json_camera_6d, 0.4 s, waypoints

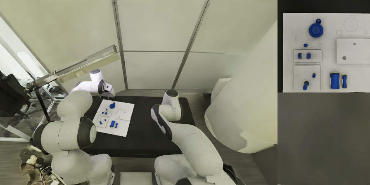R 198 186 910, 0 65 76, 100 -4 3, 78. L -295 42 1019, 2 66 75, 98 13 -13, 44. Camera 1116, 0 -66 -75
{"right": {"position": [0.198, 0.186, 0.910], "rotation": [-0.046, -0.761, 0.647, 0.999, -0.037, 0.027], "gripper": 0.078}, "left": {"position": [-0.295, 0.042, 1.019], "rotation": [0.183, -0.739, 0.648, 0.983, 0.125, -0.134], "gripper": 0.044}}

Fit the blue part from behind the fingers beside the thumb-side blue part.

{"right": {"position": [0.198, 0.186, 0.910], "rotation": [-0.046, -0.761, 0.647, 0.999, -0.037, 0.027], "gripper": 0.078}, "left": {"position": [-0.300, 0.051, 0.981], "rotation": [0.188, -0.743, 0.643, 0.982, 0.137, -0.129], "gripper": 0.044}}
